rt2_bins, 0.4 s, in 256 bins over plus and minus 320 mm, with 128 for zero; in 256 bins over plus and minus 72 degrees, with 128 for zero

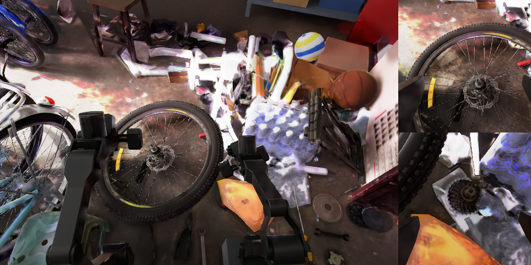R 348 -225 276, 57 -7 -82, 27 -92 27, 86. L 353 215 481, 77 0 -64, 0 -100 1, 85. Camera -82 -30 1107, 57 -3 -82, -4 -100 1

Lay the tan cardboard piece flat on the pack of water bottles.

0 96 123 84 112 151 146 0 128 128 128 128 128 128 2
